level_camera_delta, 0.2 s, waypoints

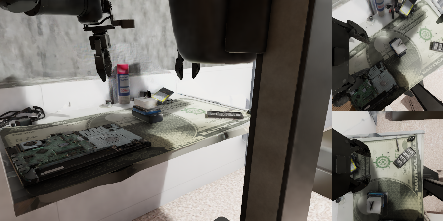R 97 155 1080, 0 100 0, -79 0 -61, 69. L -217 136 888, 10 99 3, 5 3 -100, 90. Camera 306, 0 27 96, 100 0 0

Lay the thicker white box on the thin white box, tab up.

done
